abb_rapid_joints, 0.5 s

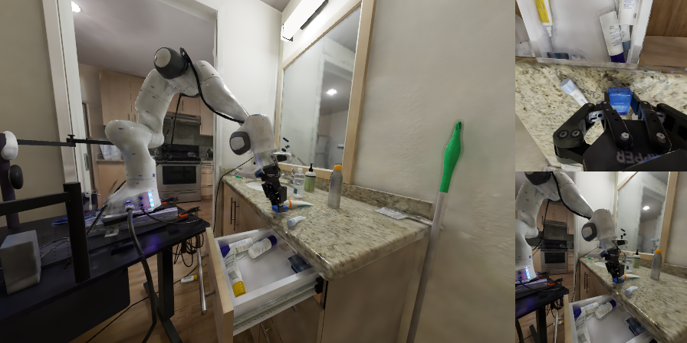R joints -51 25 -15 -121 29 158 -64, 585 257 30, 21 18 -96, -88 47 -10, 39. Camera 829 -219 232, -58 80 -13, 80 59 5
MoveAbsJ [-50.8,24.6,-15.0,-121.3,29.3,158.2,-64.4], vmax, fine, tool0;
g_MoveTo 38.6;

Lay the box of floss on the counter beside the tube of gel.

MoveAbsJ [-52.0,26.0,-13.8,-121.1,30.6,159.6,-65.1], vmax, fine, tool0;
g_MoveTo 0.0;
